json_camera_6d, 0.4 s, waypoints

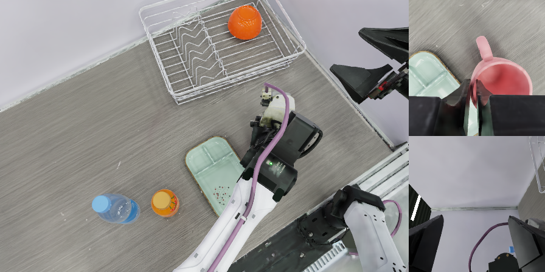R 253 -143 468, -67 -71 23, -6 35 93, 87. L 137 19 681, 6 -35 93, 99 11 -2, 7. Camera 758, 0 -33 -94
{"right": {"position": [0.253, -0.143, 0.468], "rotation": [0.742, -0.611, 0.277, -0.058, 0.353, 0.934], "gripper": 0.087}, "left": {"position": [0.137, 0.019, 0.681], "rotation": [0.094, -0.930, -0.356, 0.994, 0.109, -0.025], "gripper": 0.007}}

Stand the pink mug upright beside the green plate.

{"right": {"position": [0.253, -0.142, 0.468], "rotation": [0.741, -0.611, 0.278, -0.059, 0.353, 0.934], "gripper": 0.087}, "left": {"position": [0.138, 0.020, 0.684], "rotation": [0.092, -0.931, -0.354, 0.994, 0.108, -0.026], "gripper": 0.030}}
